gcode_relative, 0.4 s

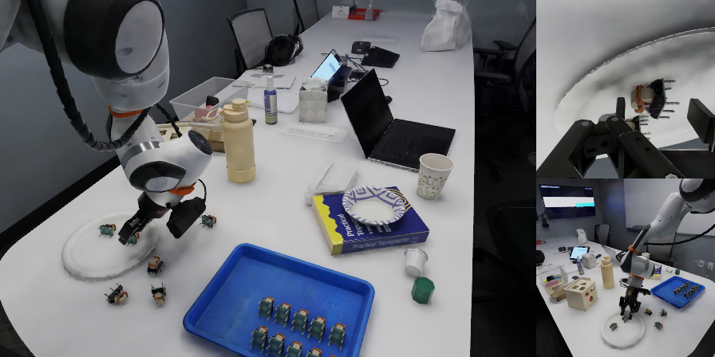R 494 213 28, -21 60 -77, -98 -10 19, 60. Camera 20 -385 641, 76 34 -56, 38 -92 -4

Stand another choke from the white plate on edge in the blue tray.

G91 G1 X-0.5 Y0.3 Z-0.1 A-0.2 B0.1 C0.1 S19.7
